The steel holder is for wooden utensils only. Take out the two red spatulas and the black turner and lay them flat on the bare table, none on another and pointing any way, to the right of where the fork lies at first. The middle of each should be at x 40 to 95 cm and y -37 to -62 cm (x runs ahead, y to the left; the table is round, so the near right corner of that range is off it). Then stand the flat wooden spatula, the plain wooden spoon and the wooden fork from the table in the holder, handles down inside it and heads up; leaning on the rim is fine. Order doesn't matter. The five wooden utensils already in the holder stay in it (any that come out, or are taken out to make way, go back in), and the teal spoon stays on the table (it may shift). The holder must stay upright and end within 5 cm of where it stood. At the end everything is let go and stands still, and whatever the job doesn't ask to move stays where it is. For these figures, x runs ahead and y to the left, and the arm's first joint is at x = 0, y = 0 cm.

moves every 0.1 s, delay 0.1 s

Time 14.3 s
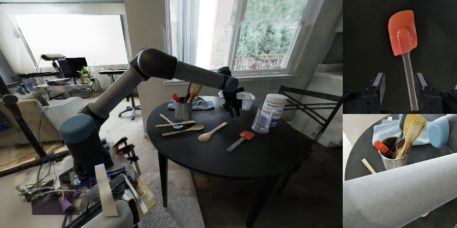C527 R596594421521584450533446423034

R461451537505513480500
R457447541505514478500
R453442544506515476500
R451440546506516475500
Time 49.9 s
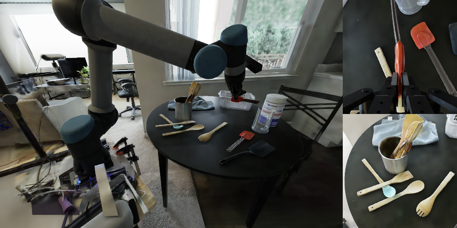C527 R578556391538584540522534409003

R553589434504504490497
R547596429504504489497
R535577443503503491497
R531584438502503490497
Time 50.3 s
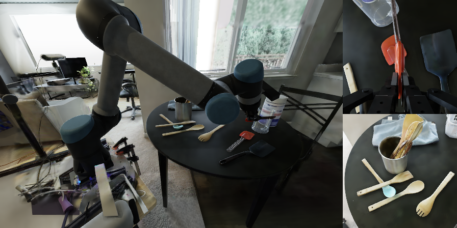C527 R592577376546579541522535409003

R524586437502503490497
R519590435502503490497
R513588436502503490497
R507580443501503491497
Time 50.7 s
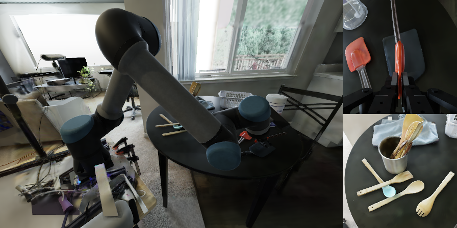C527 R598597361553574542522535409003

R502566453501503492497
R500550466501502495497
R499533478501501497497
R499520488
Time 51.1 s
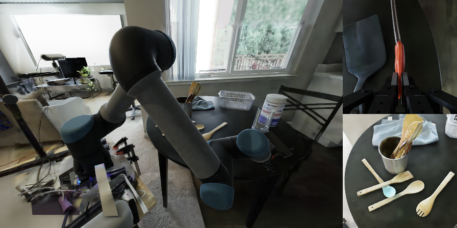C527 R600613349559569541523534409003

R499512494
R499507497
R499505498
R499504499
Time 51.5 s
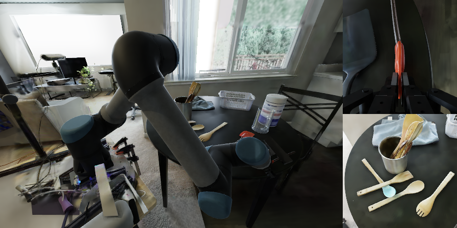C527 R599616347560569541523534409003

R499503499
R500502499
hold
hold
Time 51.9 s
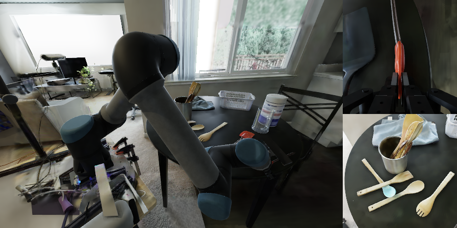C527 R599617346560569541523535409003

hold
hold
hold
R500498500500500500531
R500498500499500500531
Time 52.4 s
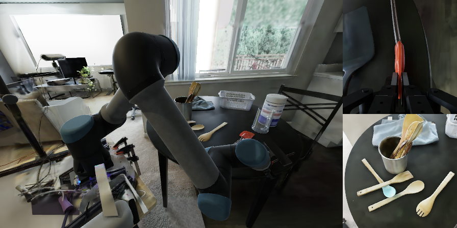C527 R599617346560569541523535409003

R500498500499500499531
R499497500499500499531
R499496500500500499518
R499496500
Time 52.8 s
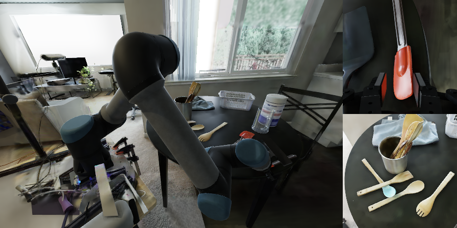C527 R599617346560569541523534409033

R491484497
R484472493499499500500
R478460505495494500500
R475451518492490500500
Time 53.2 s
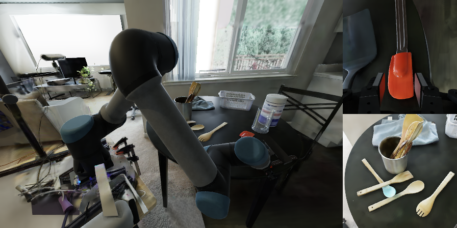C527 R598614346560569541523534409034

R480460519493490500500
R485472516494493500500
R491484511497495500500
R495492506
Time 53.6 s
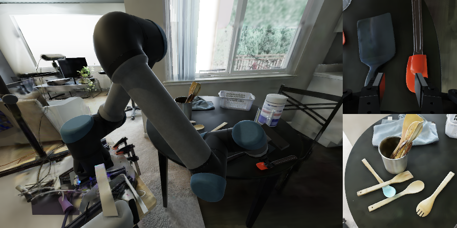C527 R593604349557571541530529409034

R497497503
R498499502
R499500502
hold
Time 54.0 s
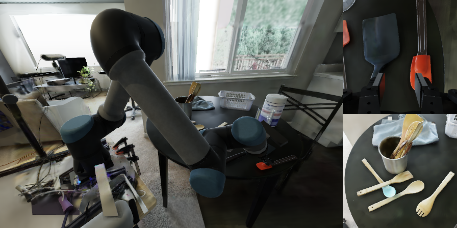C527 R592603350557571541532528409034

hold
R497503517498498500500
R487508559493492500500
R469515612486484500500
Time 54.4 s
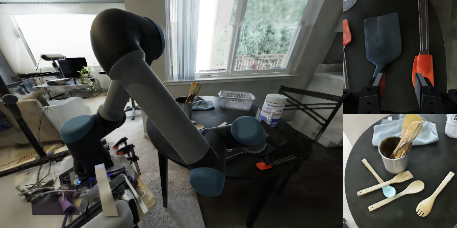C527 R592603352556572542532527409034

R470514604487486500500
R450517638482480499500
R459513605486484499500
R442514625483480498500
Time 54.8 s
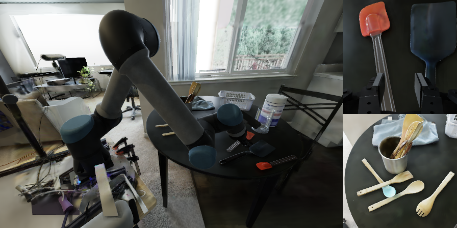C527 R584606378550576540544518412034

R454510593487485498500
R443510599486483497500
R448508583488486496500
R460506561491489497500
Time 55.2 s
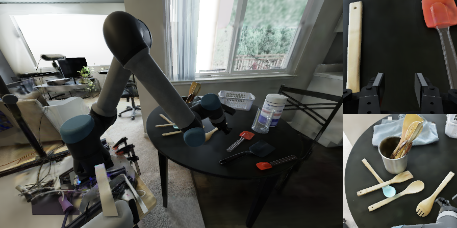C527 R572609404546580538556507418034

R473503539494493498500
R486502521496496498500
R494501509
R498500504
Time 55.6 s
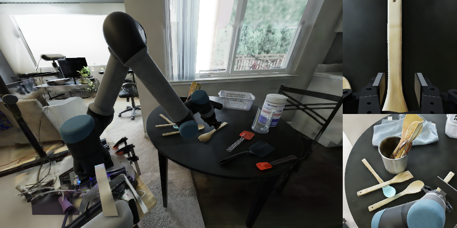C527 R564611416544582537562501422034

hold
hold
hold
hold
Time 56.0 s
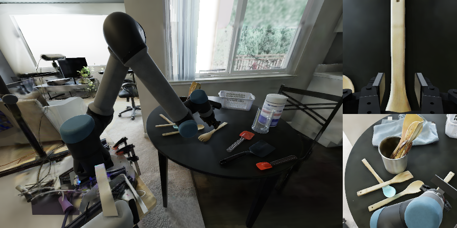C527 R564611417545582536563500422034

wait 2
R501510501
R502529504
R502539505500499501500
R501535505
R501526504
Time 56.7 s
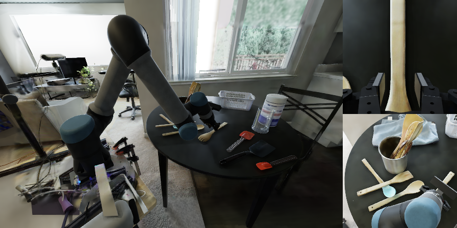C527 R564615417545582536563499422034

R500516503
R500509502
R500505501
R500503501
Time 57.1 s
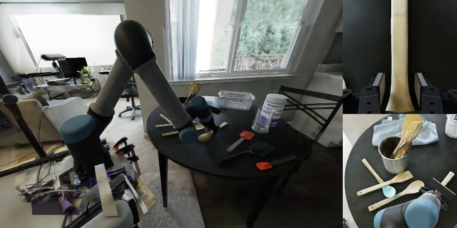C527 R564620418544582536563500423034

R501502501
hold
hold
hold
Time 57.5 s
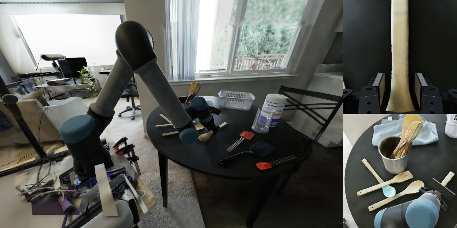C527 R564620418544582536564500423034

hold
R499500500500500500466
R499501500500500500466
R499501500500500500466
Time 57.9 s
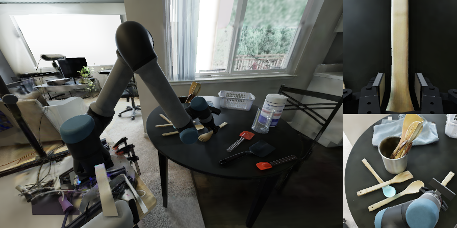C527 R564620418544582536564500423034

hold
R499501499500500500479
R499501499500500500479
R499501499500500500479
R499500500
R498486500500502501490
R497472501500504501490
R491460505500512503490
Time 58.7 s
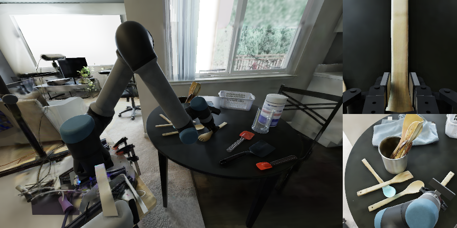C527 R564620418544582536563500423021

R485453508499519504490
R480450511498525505490
R477450513498530505490
R475449514498532505490
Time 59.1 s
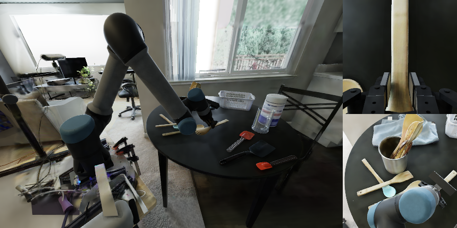C527 R561610420546584530553501415021

R474449515498533505490
R474449515498533506490
R475450516498533506490
R476450516499533507490
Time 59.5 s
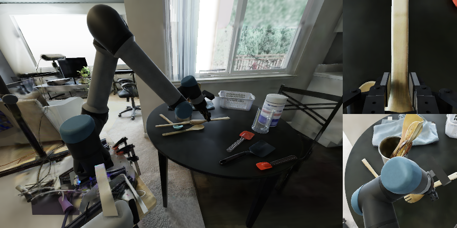C527 R555599424547587515528502404021

R477451517501533507490
R478452518502532507490
R479453520504532507490
R480454521505531507490
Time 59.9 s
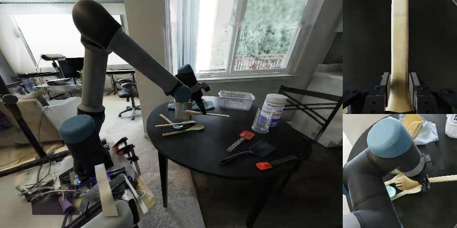C527 R549589428543590503501503400021

R481456522506531507490
R483457523508531508490
R484459524509530508490
R485460525511530508490
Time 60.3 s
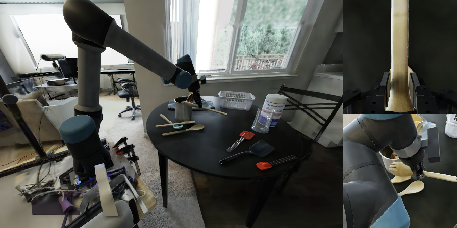C527 R544580433537593497475507404021

R486462526513530508490
R487463528514529508490
R487464528515529508490
R488465529516529508490
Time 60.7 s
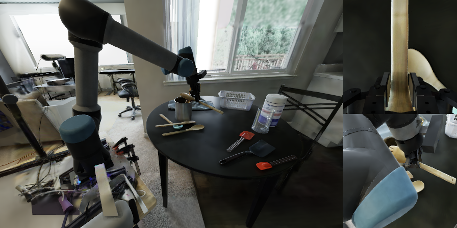C527 R541572439529596498451513414021

R488465529516529507490
R488465530517529507490
R488465530517529507490
R488465530517529508490
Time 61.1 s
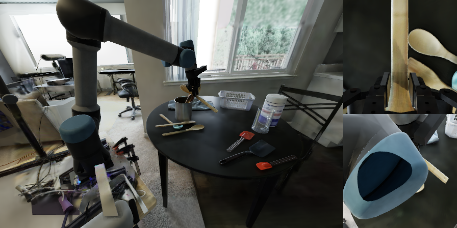C527 R538565446523597505431520431021

R488465530517529508490
R488465529516529508490
R488465529516529508490
R488465529516529508490
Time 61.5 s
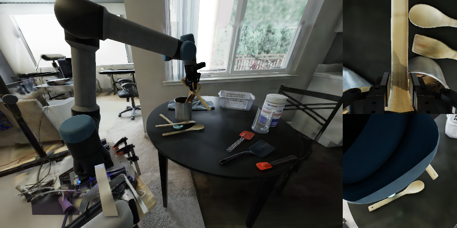C527 R535558453518597513415522453021

R488465530517529508490
R488464530517529508490
R488464530517529508490
R488464529517529508490
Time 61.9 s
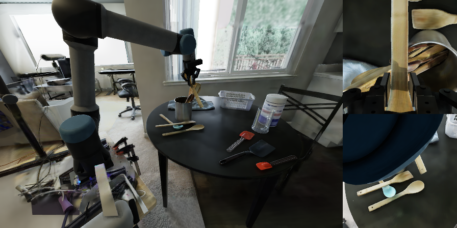C527 R533551460516596522405521478021

R488464529517529508490
R488465529517529508490
R489464529517528508490
R489464530517528507490
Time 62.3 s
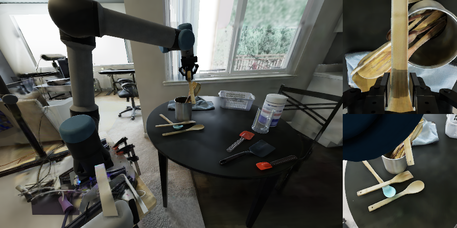C527 R530545467515594531401515504021

R489464530517528507490
R489464530516529507490
R489464530517529508490
R489464529517529508490
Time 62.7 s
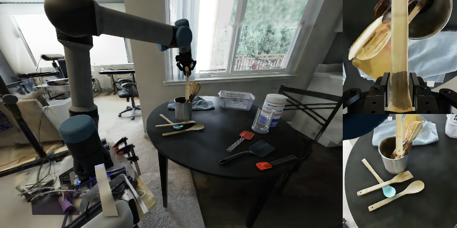C527 R527538474518590540404506529021

R488464529517529508490
R491471522513522506490
R493478515509515503490
R496485509505508502490
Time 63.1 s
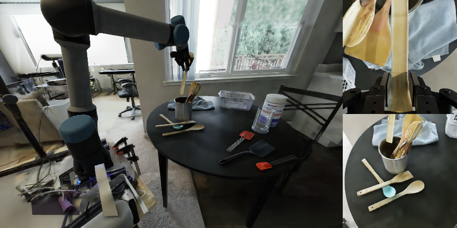C527 R525531481522586546414495550021

R498489504503504500490
R498492502
R499493501
R499494501
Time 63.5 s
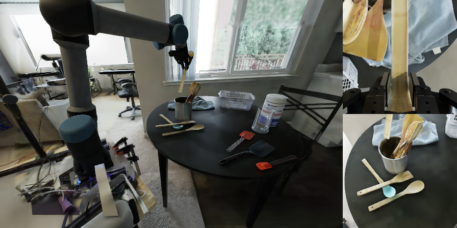C527 R524529482523585548416492554021

R499496500
R500497500
hold
hold
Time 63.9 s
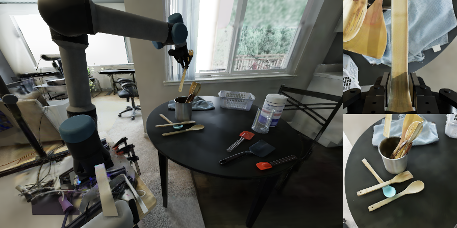C527 R524528482524584548416492554021

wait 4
R501509500
R503528501
R505555502
R504584501
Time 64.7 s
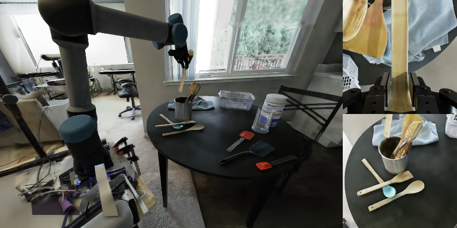C527 R524529482524584548416493554021

R501607499
R495621496
R489622492
R484610489
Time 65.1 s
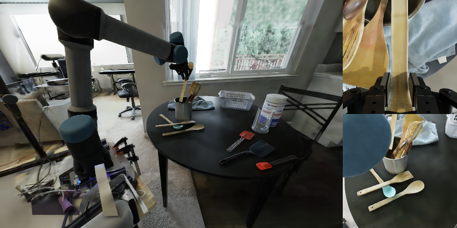C527 R525551483524584549416493554021

R484586489
R488558492
R492536494
R495520496
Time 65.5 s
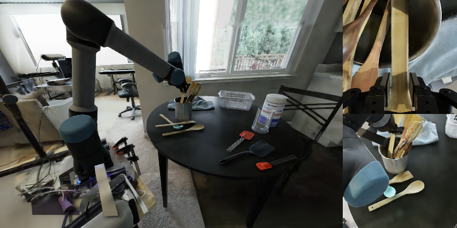C527 R522573481524584549416493554021

R497512498
R498508498
R499506499
R499504499
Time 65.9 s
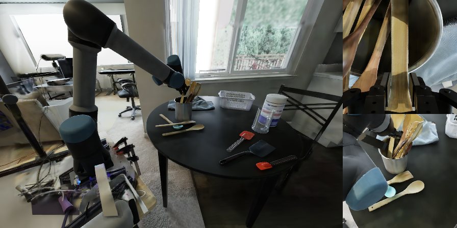C527 R521576480524584549416493554021

R500503499
hold
hold
hold
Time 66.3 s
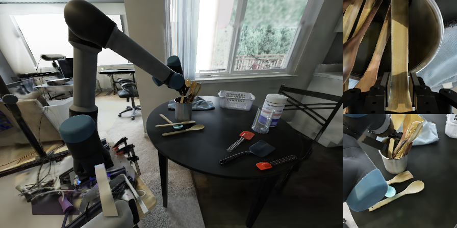C527 R521577480524584548416493554021

hold
hold
R500498500500500500533
R500498500500500500533
R500497500500500500533
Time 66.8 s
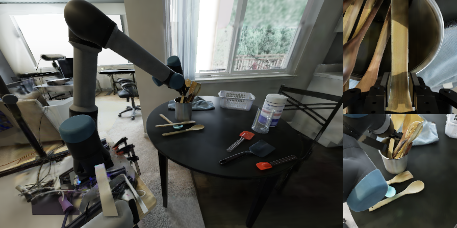C527 R521577480524584548416492554021

R500497500500500500533
R500496500500500500524
R500495499500500500509
R497481493
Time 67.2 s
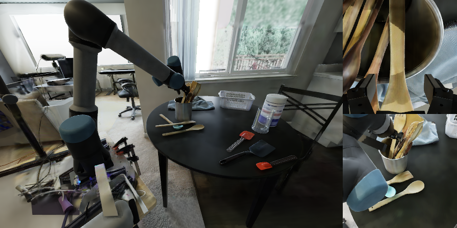C527 R521577480523585548416492554054

R494467486
R489456473499502500500
R485450461498503501500
R481449449497505502500
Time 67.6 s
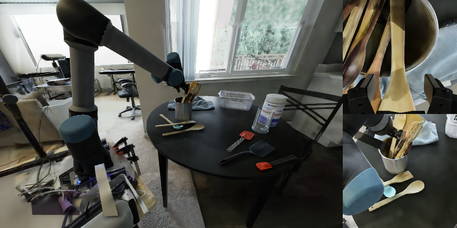C527 R519571477523585548417492555054

R478449441496506503500
R476450435496506503500
R475451432495507504500
R474451431495507504500
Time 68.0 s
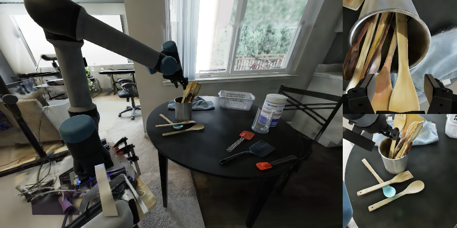C527 R515559464523586544420492559054

R474452431495507504500
R474452430495507504500
R473452430495507504500
R479464447496506503500
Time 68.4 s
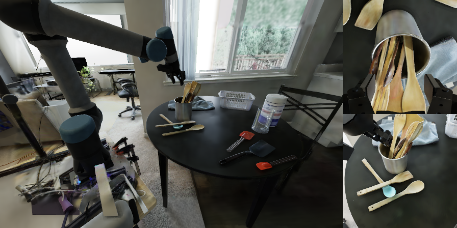C527 R509547447523589540423491564054

R485475464497504502500
R491485479498502501500
R496492490
R498495495
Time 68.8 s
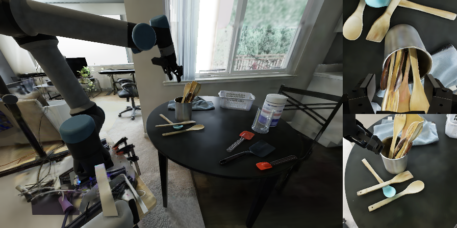C527 R504540437522591536426491567054

R500497497
R500497499
hold
hold
